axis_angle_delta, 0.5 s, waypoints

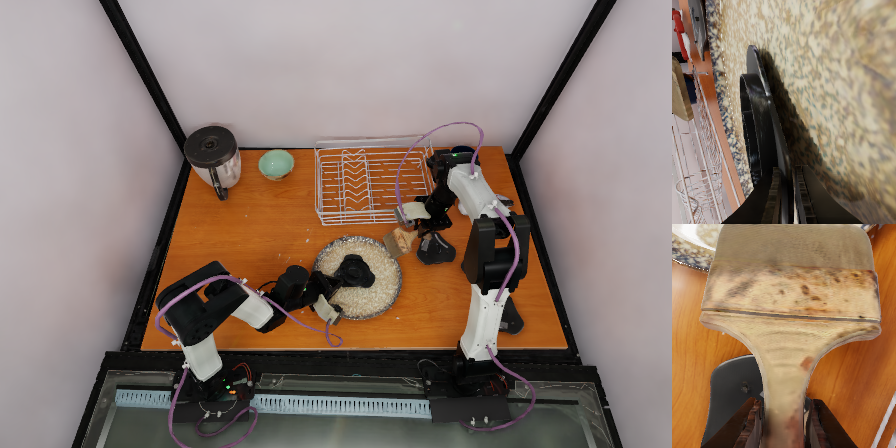R 367 -232 108, -11 26 -96, 96 27 -3, 18. L 251 -4 31, 47 -75 -47, -24 40 -88, 6. Camera -155 -12 967, 54 1 -84, -1 -100 -2

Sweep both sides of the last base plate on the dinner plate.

right position: 0.0 0.0 0.0; rotation: 0.77 0.63 -0.10 0.1; gripper: 0.0
left position: -0.2 0.4 -0.9; rotation: 0.73 0.69 0.01 2.6; gripper: 0.4
